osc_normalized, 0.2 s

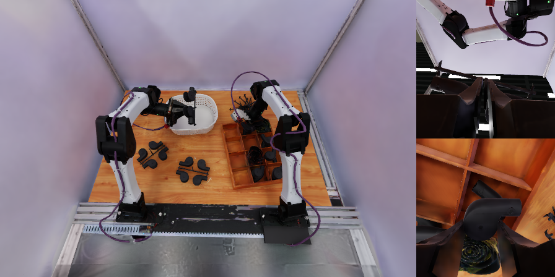R 425 -194 71, -20 32 -93, 88 47 -3, 40. L 378 101 258, -8 -98 -18, 99 -10 9, 4. Camera -110 -2 853, 51 3 -86, 2 -100 -2

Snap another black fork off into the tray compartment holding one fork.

[0.001, -0.007, -0.037, -0.004, 0.003, -0.003, -0.20, 0.000, 0.000, 0.000, 0.000, 0.000, 0.000, 1.00]
